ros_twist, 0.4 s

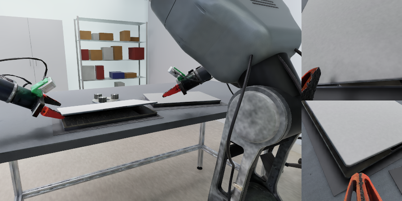R 158 2 88, 46 74 -49, 85 -53 0, 0. L 228 403 60, 18 -84 -52, -96 -3 -28, 76. Camera -509 451 254, 85 -48 -23, -49 -87 0

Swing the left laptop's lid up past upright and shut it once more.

right_twist: {linear: {x: 0.000, y: 0.000, z: 0.000}, angular: {x: 0.00, y: 0.00, z: 0.00}}
right_gripper: {position: 0.000}
left_twist: {linear: {x: 0.039, y: 0.000, z: 0.105}, angular: {x: -0.01, y: 0.08, z: 0.01}}
left_gripper: {position: 0.061}
